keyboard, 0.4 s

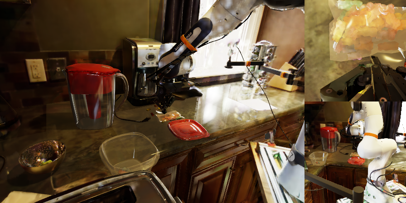R 75 395 819, 0 100 0, -89 0 -46, 0. Camera 409, 1 38 92, 100 -4 0

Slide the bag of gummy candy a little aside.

> x1
